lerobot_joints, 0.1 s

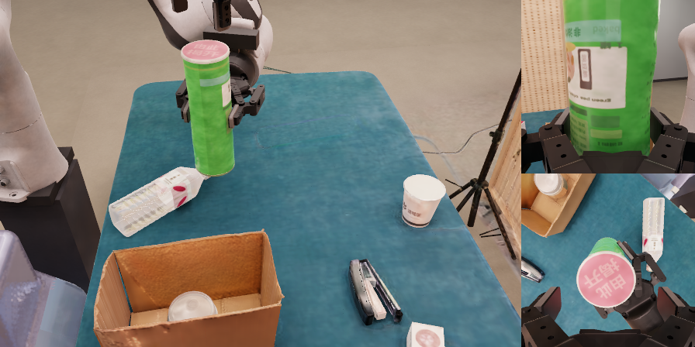R joints -1 -10 36 -110 6 101 127, 407 65 424, 0 0 -100, -66 75 0, 85. L joints 17 16 -9 -134 -69 81 105, 408 58 269, -24 -97 0, -97 24 0, 63. Camera 466 -561 660, 2 77 -63, 100 -4 -1
{"right_j1.pos": -1.4, "right_j2.pos": -10.4, "right_j3.pos": 35.9, "right_j4.pos": -110.1, "right_j5.pos": 6.1, "right_j6.pos": 101.1, "right_j7.pos": 127.0, "right_grip.pos": 100, "left_j1.pos": 17.0, "left_j2.pos": 15.7, "left_j3.pos": -8.7, "left_j4.pos": -133.6, "left_j5.pos": -69.2, "left_j6.pos": 80.7, "left_j7.pos": 105.2, "left_grip.pos": 74}

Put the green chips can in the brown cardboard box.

{"right_j1.pos": -1.4, "right_j2.pos": -10.7, "right_j3.pos": 35.8, "right_j4.pos": -112.1, "right_j5.pos": 6.4, "right_j6.pos": 103.2, "right_j7.pos": 126.6, "right_grip.pos": 100, "left_j1.pos": 17.0, "left_j2.pos": 15.7, "left_j3.pos": -8.7, "left_j4.pos": -133.6, "left_j5.pos": -69.2, "left_j6.pos": 80.7, "left_j7.pos": 105.2, "left_grip.pos": 28}
